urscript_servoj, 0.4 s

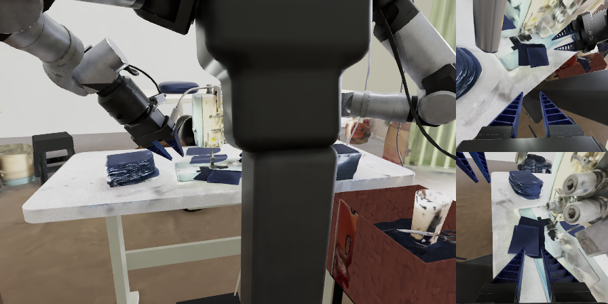R joints 9 -39 41 -135 -32 44 -124, 205 11 69, 33 75 -57, 94 -30 15, 36. L joints 59 58 16 -146 85 44 119, 127 213 112, 31 -58 -75, -55 -76 36, 38. Camera -610 235 331, 94 -21 -28, -22 -98 0
servoj([0.1517, -0.6860, 0.7108, -2.3537, -0.5627, 0.7655, -2.1556]) # right
rq_move(167) # right
servoj([1.0342, 1.0169, 0.2806, -2.5461, 1.4821, 0.7631, 2.0782]) # left
rq_move(162) # left

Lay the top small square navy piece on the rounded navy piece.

servoj([0.1288, -0.7468, 0.6911, -2.3907, -0.6527, 0.7722, -2.1487]) # right
rq_move(166) # right
rq_move(160) # left
